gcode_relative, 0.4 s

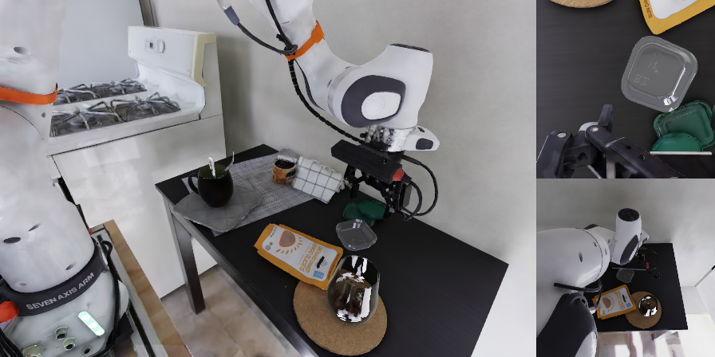R 576 -206 116, 1 0 -100, 8 100 0, 89. Camera 71 -422 511, 55 64 -54, 76 -65 1

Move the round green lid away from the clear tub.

G91 G1 X47.3 Y22.1 Z-25.1 A0.2 B0.0 C2.9 S89.4
